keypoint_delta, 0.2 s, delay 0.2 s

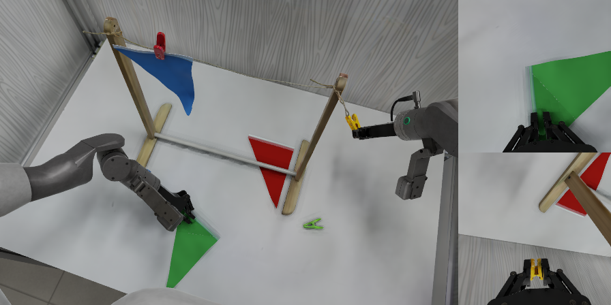R 299 704 355, -27 89 37, -95 -17 -27, 15. L -100 870 197, 56 77 -31, -68 22 -70, 9. Camera 897, 0 92 40, 100 0 0

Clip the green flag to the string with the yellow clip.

R505477501487499495495495503 L499492482509504532497504519
